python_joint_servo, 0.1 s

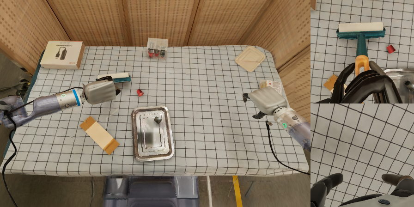R joints 27 -50 13 -101 -64 38 -32, 401 -382 155, 1 0 -100, 94 34 1, 60, tips -5 87 127, -15 135 142, -25 79 102, -36 78 79, -53 79 71. L joints -53 -70 5 -66 117 62 39, 465 209 160, 33 4 -94, 12 -99 0, 28, tips 33 93 114, 60 117 133, 54 77 86, 61 79 67, 72 81 52. Camera 153 11 732, 40 0 -92, 4 -100 2
right.servo_j([0.466, -0.864, 0.219, -1.762, -1.122, 0.656, -0.561])
right.gripper.move(0.060)
right.move_thumb(-0.005, 0.087, 0.127)
right.move_index(-0.015, 0.135, 0.142)
right.move_middle(-0.025, 0.079, 0.102)
right.move_ring(-0.036, 0.078, 0.079)
right.move_little(-0.053, 0.079, 0.071)
left.servo_j([-0.933, -1.227, 0.084, -1.156, 2.046, 1.089, 0.680])
left.gripper.move(0.028)
left.move_thumb(0.033, 0.093, 0.114)
left.move_index(0.060, 0.117, 0.133)
left.move_middle(0.054, 0.077, 0.086)
left.move_ring(0.061, 0.079, 0.067)
left.move_little(0.072, 0.081, 0.052)

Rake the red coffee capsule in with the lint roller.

right.gripper.move(0.065)
right.move_thumb(-0.005, 0.088, 0.127)
right.move_index(-0.015, 0.134, 0.142)
left.servo_j([-0.864, -1.316, 0.060, -1.128, 1.989, 1.049, 0.767])
left.gripper.move(0.013)
left.move_thumb(0.033, 0.092, 0.114)
